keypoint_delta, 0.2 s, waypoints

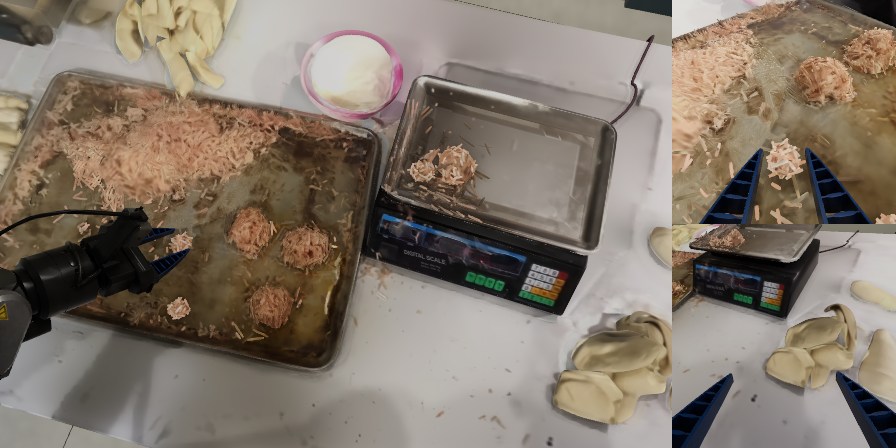R 393 678 -67, -13 58 80, 99 5 13, 101. L -269 795 248, 62 60 51, 63 1 -77, 41. Camera 820, 0 94 34, 100 0 0

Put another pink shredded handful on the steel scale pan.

L500505500497500504503500497
